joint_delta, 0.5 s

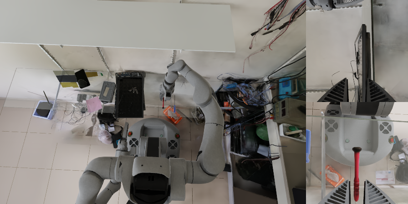R joints 19 -11 -129 -47 -1 58 45, 486 -63 21, -18 10 -98, 0 99 10, 23. L joints 127 18 18 -99 78 19 52, 271 198 40, 100 -6 0, 0 4 -100, 30. Camera 35 -5 1269, 32 2 -95, 5 -100 0

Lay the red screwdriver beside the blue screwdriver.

R518492499484514499512504 L500500500500500500500502
